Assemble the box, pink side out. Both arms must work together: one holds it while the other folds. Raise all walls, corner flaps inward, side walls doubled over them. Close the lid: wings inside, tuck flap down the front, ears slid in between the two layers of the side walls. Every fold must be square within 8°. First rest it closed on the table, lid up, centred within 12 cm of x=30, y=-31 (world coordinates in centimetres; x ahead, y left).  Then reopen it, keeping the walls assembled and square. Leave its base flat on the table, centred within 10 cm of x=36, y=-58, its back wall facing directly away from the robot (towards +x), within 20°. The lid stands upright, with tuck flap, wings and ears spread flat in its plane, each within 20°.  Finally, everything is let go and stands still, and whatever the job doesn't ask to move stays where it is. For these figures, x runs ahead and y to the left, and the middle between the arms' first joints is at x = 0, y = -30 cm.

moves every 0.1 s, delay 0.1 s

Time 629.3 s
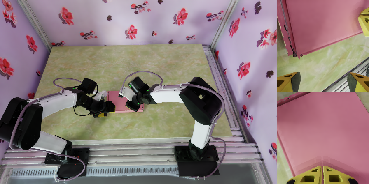C557 R483705361449582524541499591000 L461698346562578500578438501060

R504501496497500497500 L494501492
R504501496497500497500 L497500495
R505501497498500497500 L499501497
R504501497
R503500498
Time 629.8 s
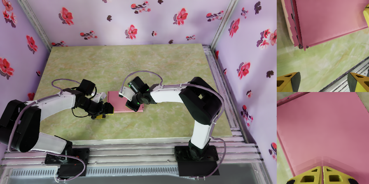C557 R483705361449583523541499591000 L460699344562579499579438501060

R503500497
R502500498
R502500498
R502500498
R502500498
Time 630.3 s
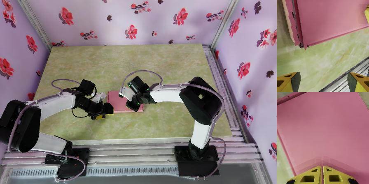C557 R483705361450584523540499591000 L460699344562579499579438501060

R501500498
R501500498
R501500498
R501500498
R501500498
R501500498
hold
L498500502500497500500
R501500499 L497501503500495500500
L494502507500489500500
L492503511500484500500
L491504517502480501500
L491504521503478501500
L492505525504480502500
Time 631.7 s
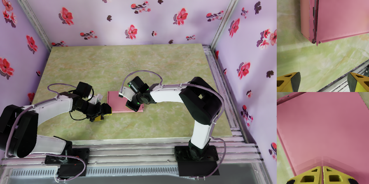C557 R483705361450584523540499591000 L457700343562578505577438514060

L493506528504482502500
L496506530504487503500
L498507530504491503500
L500509527503494503500
L502507528504495503500
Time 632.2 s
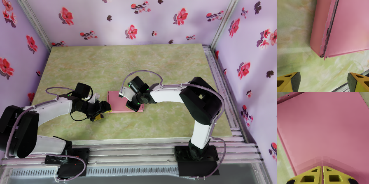C557 R484705360450584522540499591000 L456702348561578513574438526060

L505502527506496502500
L507498527507497502500
L507497525507497502500
L507497523506498502500
L505497520506498502500
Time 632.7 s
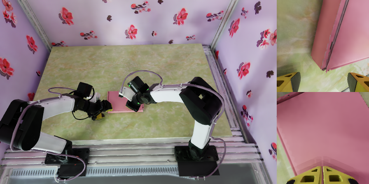C557 R484705360450584522540499591000 L456704350561578514573438528060

L504497519506498502500
L503497518506498502500
L503498518505498503500
L503498517505498503500
L503498515505498502500
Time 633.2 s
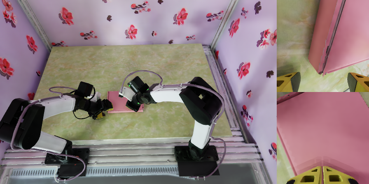C557 R484705360450584522540499591000 L457704353560579516574438527060

L501499510504499501500
L500500505
L500500502
hold
hold
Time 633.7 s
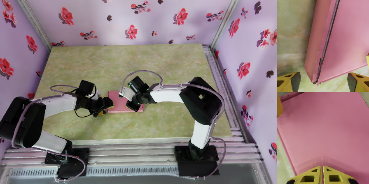C557 R484705360450584522540499591000 L458704355559579519574438526060

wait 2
R501501500
R500502500
R500503500
R500505500 L502500499
R500505500 L504500499
R500505500 L506500499
R500505500 L507500500
R500505500 L507500501
R500505500 L506500502
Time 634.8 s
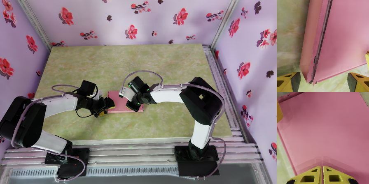C557 R484705360450584523540499592000 L460704354559579518575438525060

R500505500 L506499503
R500505500 L506498503
R500505500 L507498504
R500505500 L506497504
R500505500 L506496504
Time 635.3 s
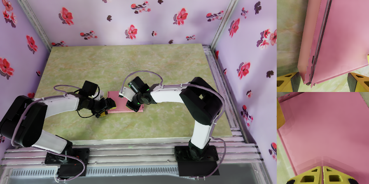C557 R484705360450584523540499592000 L460704354557580518575440527060

R500505500 L506496503
R500505500 L506496503
R500505500 L506496502
R500505500 L506496501
R500505500 L506496500
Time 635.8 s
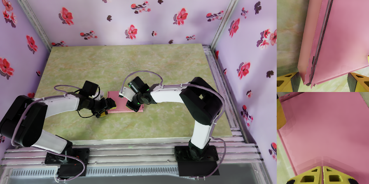C557 R484705360450584523540499592000 L460704354557580518575441528060

R500505500 L506495499501501497500
R500505500 L506495498501501497500
R500505500 L506495497502501497500
R500505500 L506495497502501497500
R500505500 L506495496502502497500
